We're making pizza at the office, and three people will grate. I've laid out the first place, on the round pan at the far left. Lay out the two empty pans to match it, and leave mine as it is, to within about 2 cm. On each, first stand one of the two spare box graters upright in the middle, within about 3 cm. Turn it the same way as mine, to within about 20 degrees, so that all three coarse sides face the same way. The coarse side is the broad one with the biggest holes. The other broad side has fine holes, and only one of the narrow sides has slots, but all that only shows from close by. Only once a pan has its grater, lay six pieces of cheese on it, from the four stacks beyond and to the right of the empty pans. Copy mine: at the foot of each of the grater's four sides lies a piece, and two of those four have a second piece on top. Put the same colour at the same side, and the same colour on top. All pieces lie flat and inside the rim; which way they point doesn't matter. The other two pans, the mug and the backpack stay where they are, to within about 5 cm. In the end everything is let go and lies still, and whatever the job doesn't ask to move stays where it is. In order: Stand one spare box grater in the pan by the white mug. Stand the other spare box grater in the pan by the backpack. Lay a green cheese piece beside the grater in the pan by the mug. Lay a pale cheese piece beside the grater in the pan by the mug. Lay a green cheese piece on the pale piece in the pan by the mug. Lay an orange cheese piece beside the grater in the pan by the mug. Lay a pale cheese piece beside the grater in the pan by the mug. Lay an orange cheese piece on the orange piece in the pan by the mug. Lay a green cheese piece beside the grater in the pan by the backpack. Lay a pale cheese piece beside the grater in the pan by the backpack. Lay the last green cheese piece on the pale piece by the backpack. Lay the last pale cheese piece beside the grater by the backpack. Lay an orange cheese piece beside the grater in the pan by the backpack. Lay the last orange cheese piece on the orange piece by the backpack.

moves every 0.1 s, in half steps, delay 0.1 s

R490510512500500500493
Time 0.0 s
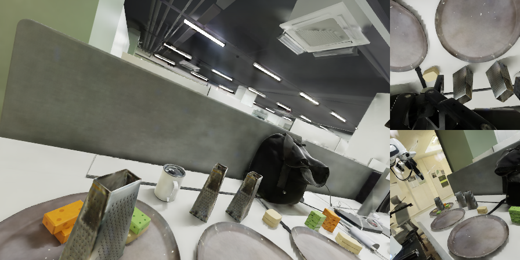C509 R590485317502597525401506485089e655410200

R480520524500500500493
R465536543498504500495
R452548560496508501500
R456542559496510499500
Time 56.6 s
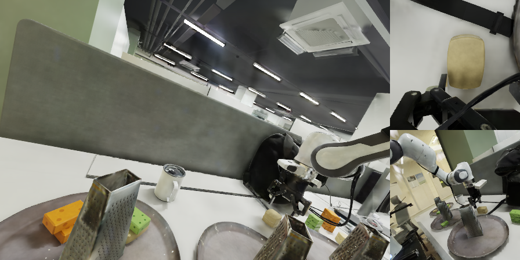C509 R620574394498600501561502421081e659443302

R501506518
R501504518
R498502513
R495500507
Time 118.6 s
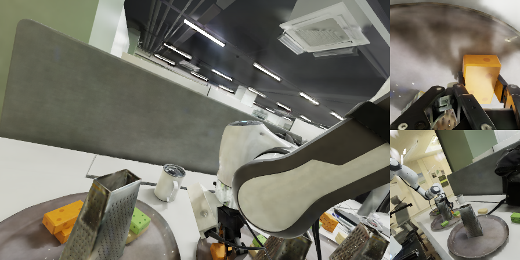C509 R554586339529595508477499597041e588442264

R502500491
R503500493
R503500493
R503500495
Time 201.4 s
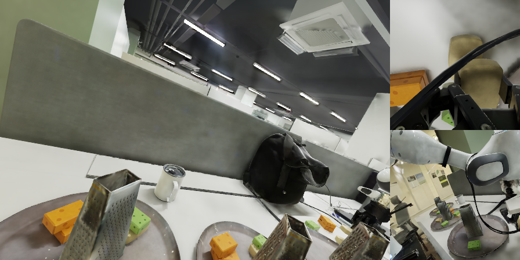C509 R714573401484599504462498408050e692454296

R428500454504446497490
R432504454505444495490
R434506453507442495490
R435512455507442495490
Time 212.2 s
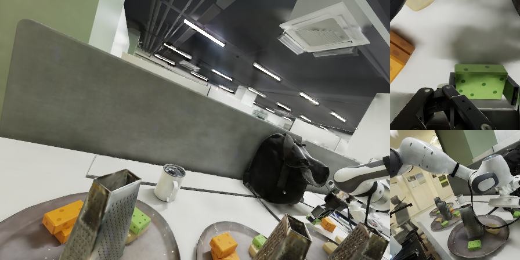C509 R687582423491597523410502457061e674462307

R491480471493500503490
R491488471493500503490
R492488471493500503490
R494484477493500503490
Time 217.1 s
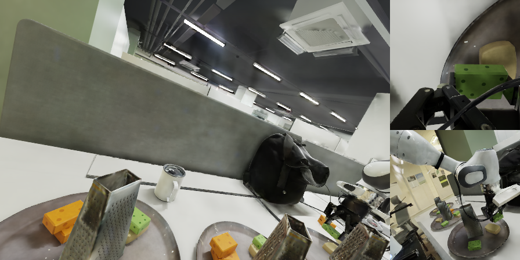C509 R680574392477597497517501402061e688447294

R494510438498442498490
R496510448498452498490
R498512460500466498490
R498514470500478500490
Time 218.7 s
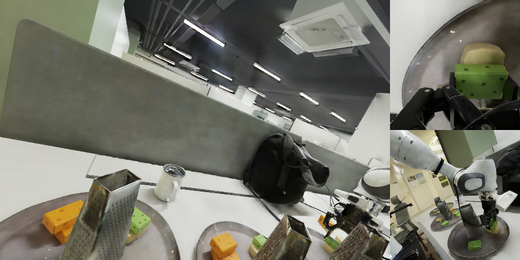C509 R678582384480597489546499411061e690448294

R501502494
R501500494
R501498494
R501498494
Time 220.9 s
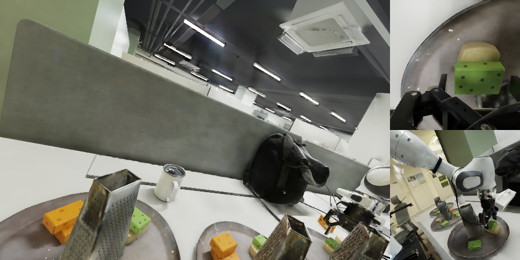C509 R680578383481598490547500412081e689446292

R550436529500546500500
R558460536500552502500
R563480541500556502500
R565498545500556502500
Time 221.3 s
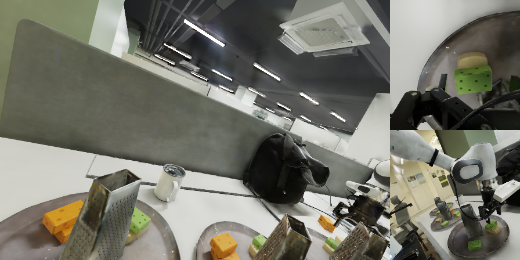C509 R688569387482598494530500405081e689442289

R565508551500558502500
R564518557500558502500
R563526563500558502500
R562534568502558502500
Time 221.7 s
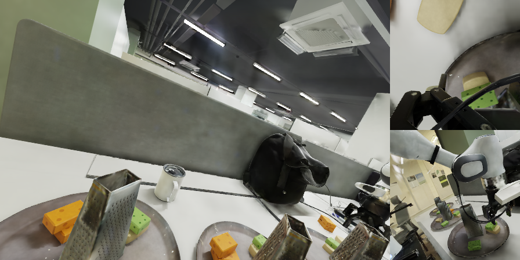C509 R700568390483599498504499400081e691443290

R558540569502556502500
R540534560502544502500
R535536556502540502500
R530534553504536501500
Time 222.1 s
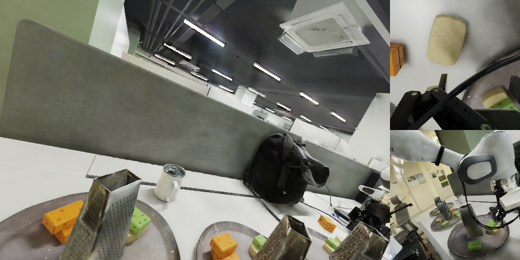C509 R708571395485599502481499402081e691448293

R530534551504534501500
R525532548504530501500
R521532545504524501500
R516532540505518503500
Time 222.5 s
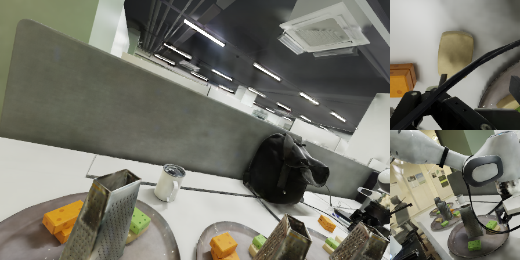C509 R713573398486599503468498405081e692452295

R511532537505516503500
R509532535505514503500
R508532533504514501500
R508532533504512501500
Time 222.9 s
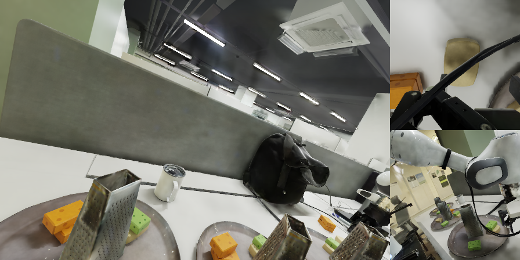C509 R715575400486599504464499407081e692455296

R506528531504512501500
R504524530505510503500
R501520528505508503500
R501516526505508503500
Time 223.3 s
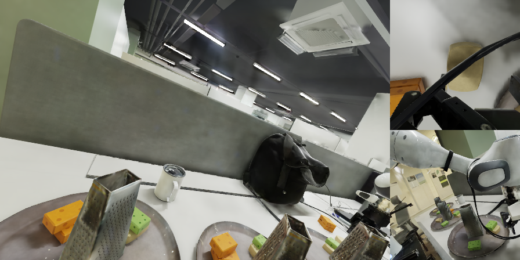C509 R716578401486599504462499408081e692458297

R499514525504506501500
R498514523504506501500
R498514521502506502500
R499512516
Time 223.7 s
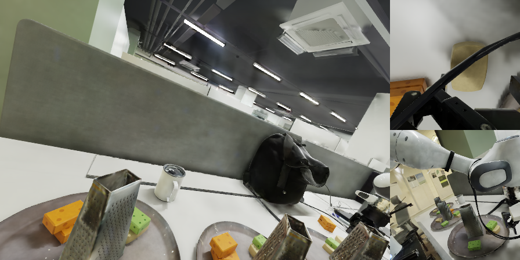C509 R716578402486599505461499408081e692459297

R500508510
R503502504
hold
R502496498
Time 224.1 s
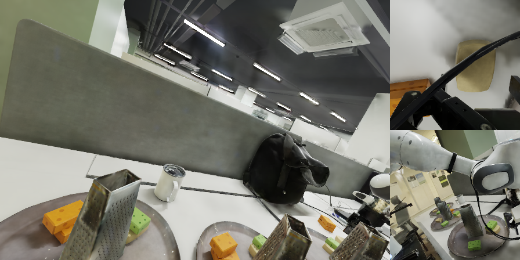C509 R716580404485599506459500409081e691461299

R500496498
R499496496
R499498496
R497498496
R497498496
R497498496
R497498496
R499498496
R499498496
R499498496
R497498496
R497498496
R497498496
R499498496
R499510496
R499522496
R500530498
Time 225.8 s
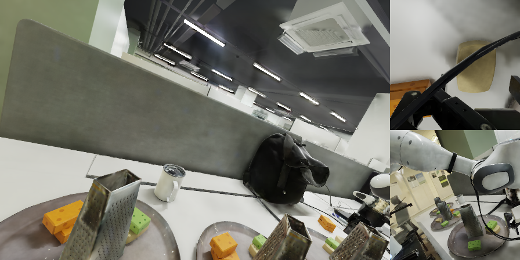C509 R716580404486599506459499409081e691462299

R502526500
R505530505502498500500
R507530507
R510532508
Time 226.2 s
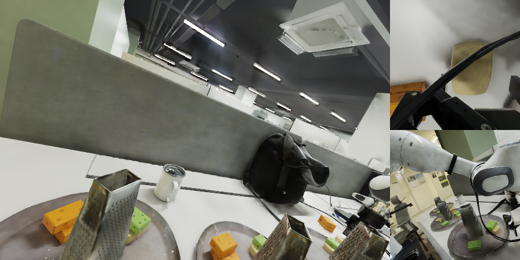C509 R715582403485599505459498409081e692462299

R510534510
R510536512
R510532512
R513526514
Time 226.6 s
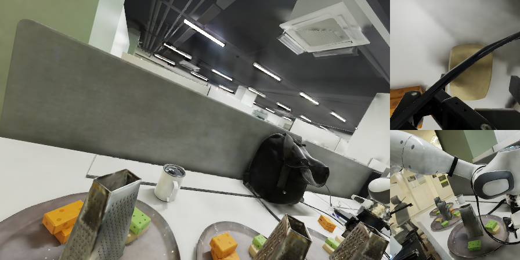C509 R715585402484599505459498409081e692463299

R513520516504496497500
R513516516504496497500
R513514516504496497500
R513514516504496497500
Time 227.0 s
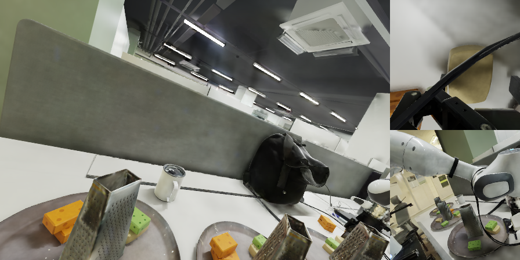C509 R715586402484599505459498409081e692464299

R513514514504496497500
R508512513
R505508507
R503504504
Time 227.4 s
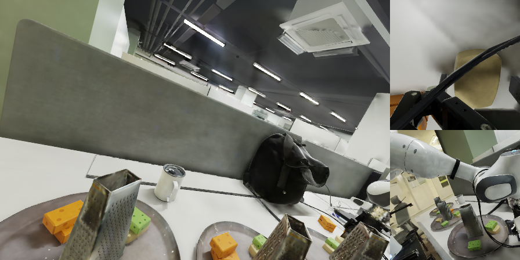C509 R716588404484599506459499409081e692466300

hold
R502496500
R502496498
R501496496
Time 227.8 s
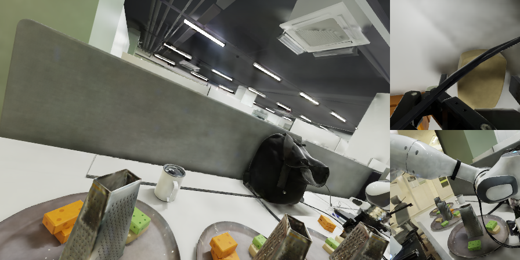C509 R716588404485599506460500408081e692468300

R499498494
R499498494
R499498496
R499498496
R497498496
R497498496
R497498496
R497498496
R497498496
R497498496
R497498496
R497498496
R499498496500502500460
R499496496500502500460
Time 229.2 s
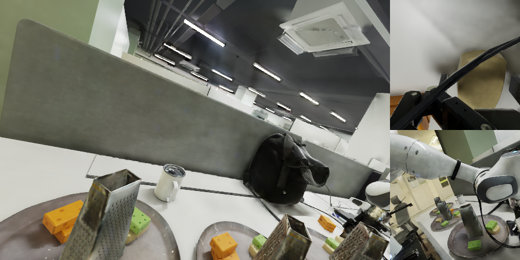C509 R716589404485599506460500408079e692468300

R500496498500502500460
R500496498500500500460
R502498500500500500460
R502500498500500500460
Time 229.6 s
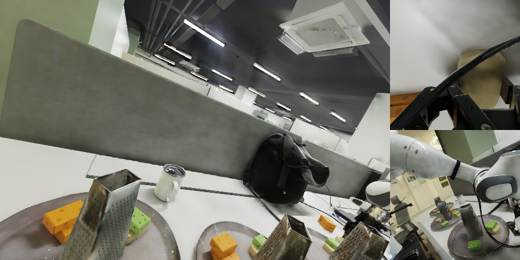C509 R716588404485599506460500408051e692467300

R502488500500500500460
R502476500500500500460
R502446500
R500420500
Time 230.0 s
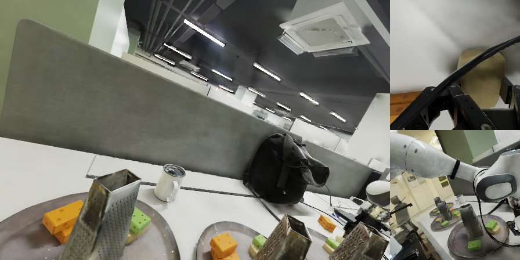C509 R716588404486599506460500408050e692466300

R497432496
R495452493
R490476490
R490496492
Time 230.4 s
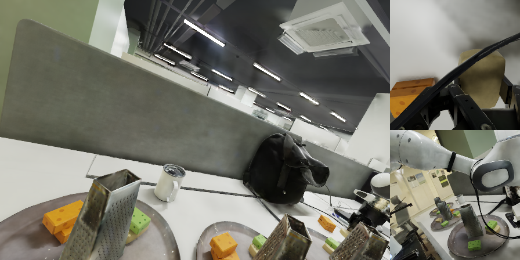C509 R718578405488599507460502408050e691460299

R491502494
R491502496
R492498500
R494498503
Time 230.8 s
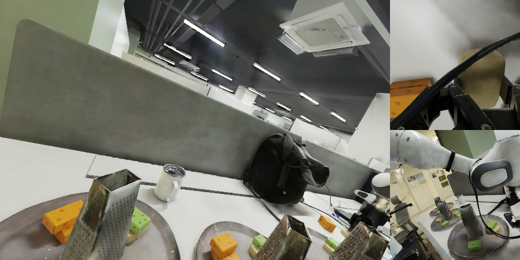C509 R717578404487599506460500408050e691460298

R497498505
R499498504
R499500504
R501500506
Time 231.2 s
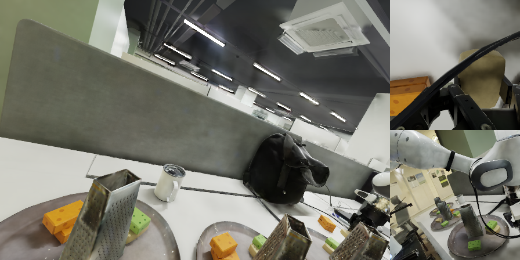C509 R716578403486599506460499408050e692459298

R501500506
R501500504
R501500504
R501502504
hold
R500504502
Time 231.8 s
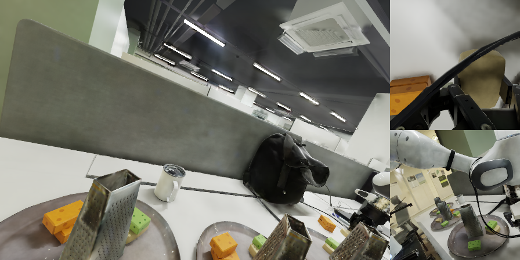C509 R716577404485599506460499409050e692459298

R500504502
R500504502
R500504502
R500504502
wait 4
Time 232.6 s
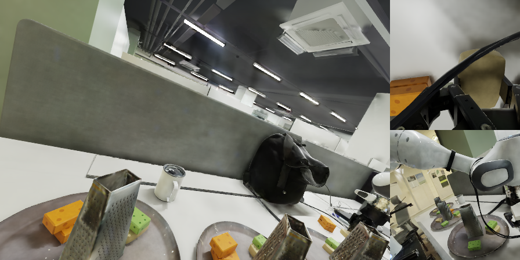C509 R716578404485599506460499408050e692460298

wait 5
R496494480500502500490
R491488461500504500490
R485482432500514498490
R481472408502524498490
R480468404499528496490
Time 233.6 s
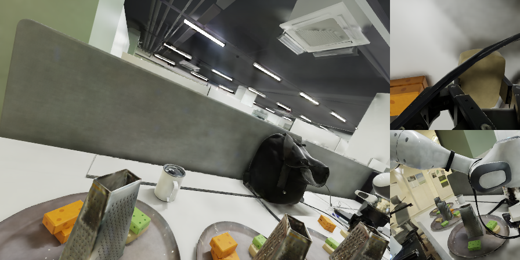C509 R715578401484599506458499409050e692457297

R475462391499536496490
R472460383497544494490
R472464393499540494490
R469466388497544493490
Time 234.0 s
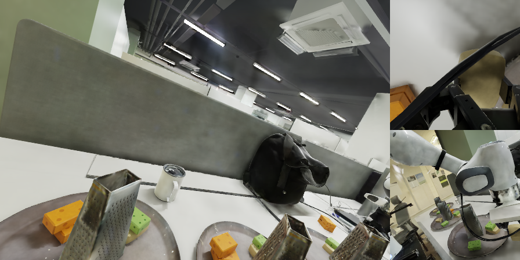C509 R713576393485599508447499415050e691448292

R466466384497546493490
R468470396497542493490
R466468393494544491490
R461468389494546489490
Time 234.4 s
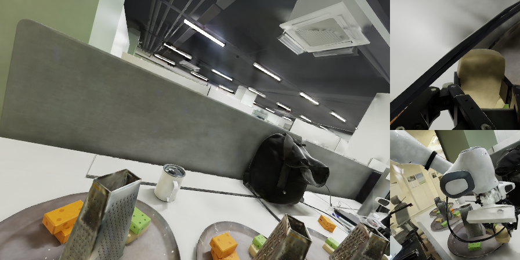C509 R710574379489599508430498428050e687436287

R463470403496540489490
R459470400494542489490
R456470396492546489490
R463472409494540491490
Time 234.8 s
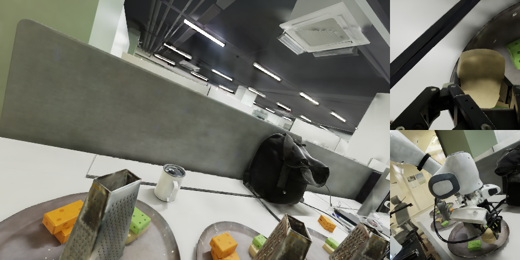C509 R706572368494600505418498443050e681429283

R458472406494542491490
R453474403492544489490
R457476414494540491490
R451476412492540491490
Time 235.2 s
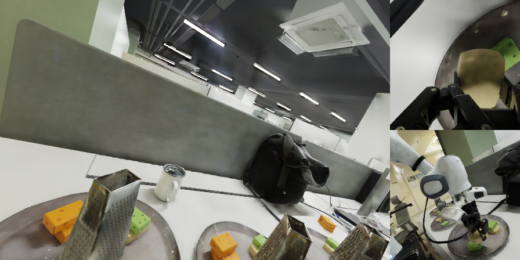C509 R702571358497600501409497458050e675423280

R446478408492544491490
R454480419493538493490
R446480417493540493490
R439482414491542494490
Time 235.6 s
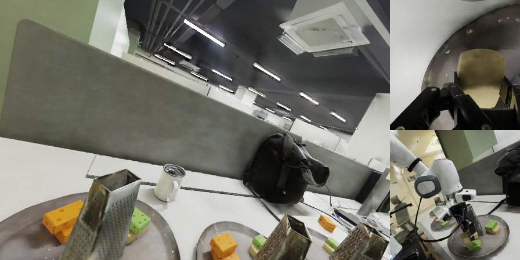C509 R694570348499600495403498478050e668419277

R445482423493538493490
R433486423493540495490
R423486425493544497490
R431488434495540497490
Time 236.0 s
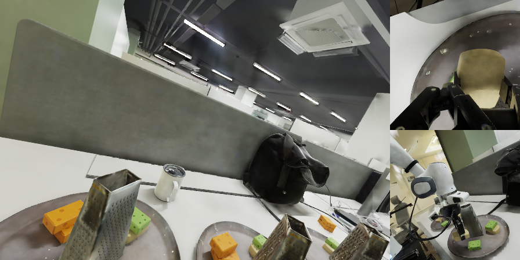C509 R687570340499600492400499496050e664416274

R421494446499542496490
R414500455502544498490
R424502465506540497490
R421514482511540496490
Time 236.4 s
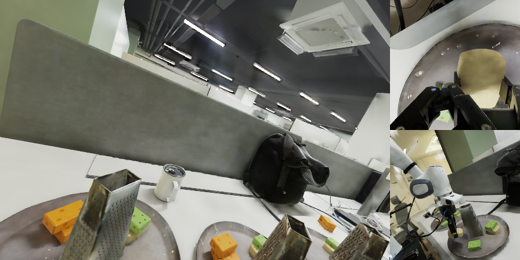C509 R676570335498599489401499515050e660414272

R422524496517542493490
R431524501517536493490
R440538505521528492490
R455548509523522492490
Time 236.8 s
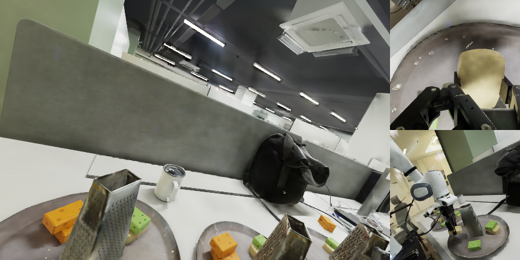C509 R667573336499600495405500530050e656414273

R467552506524516489490
R472550503522512490490
R479538498517508493490
R484532493511506496490
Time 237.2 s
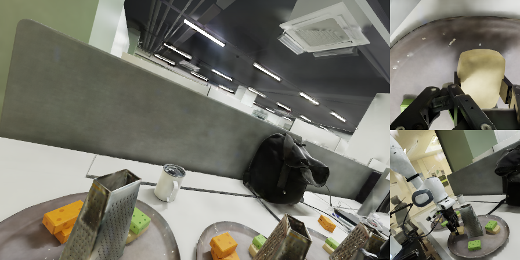C509 R661579339504600507408500539050e652418280

R492526491509504496490
R496522491508502499490
R494522489508502499490
R492522487506502499490
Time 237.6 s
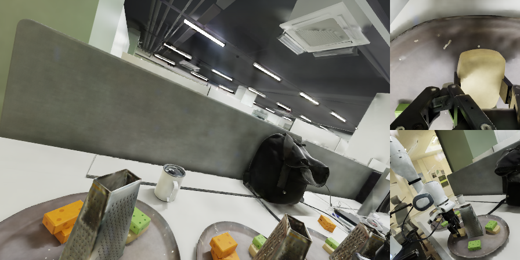C509 R661583340506599511408501540050e649422284

R490522488506502499490
R488522488506502499490
R488516490
R488510490
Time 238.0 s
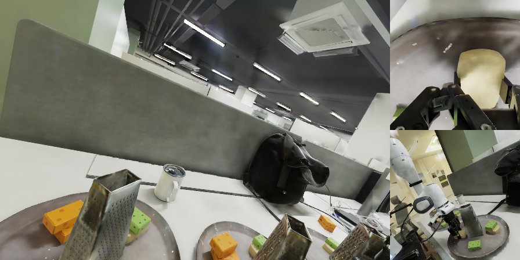C509 R661586340507599513408501540050e648424286

R490506492
R490502492
R490500492
R488500492
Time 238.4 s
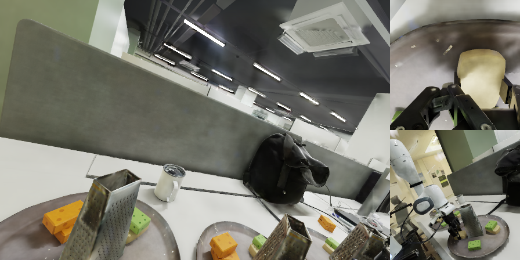C509 R661587340507599513408501540050e648425287

R490502490
R492502489
R496500489
R496500491
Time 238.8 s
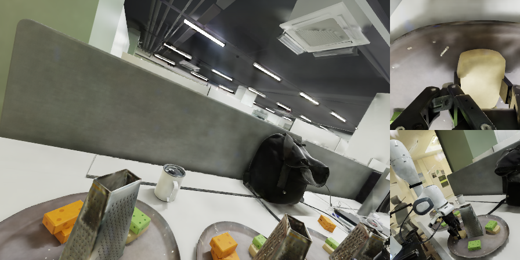C509 R660587340507599515409500541050e648425288

R499500492
R499500492
R499500492
R499500494
R499500494498498500524
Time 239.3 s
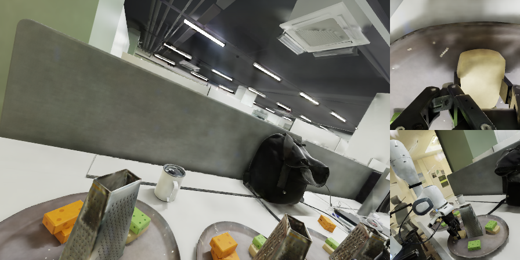C509 R659587340507599515409500541050e648425288

R499500494498500500524
R499500494498500500524
R500498500500500500517
R500476510500500500508
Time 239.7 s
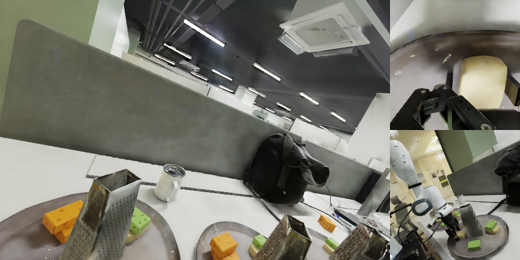C509 R659588337507599514409500541071e648425287

R500456512
R500418512494500503500
R501386508489500506500
R504352509485500507500
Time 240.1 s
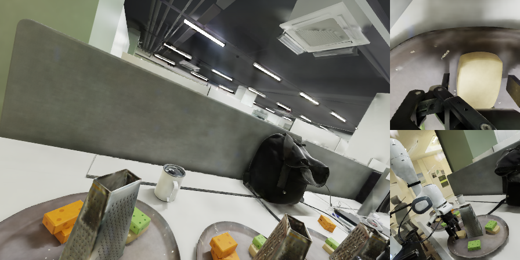C509 R659584338506599512409501541075e648421283

R506328511485498509500
R512318518489496506500
R515316524493494505500
R524328540498494502500
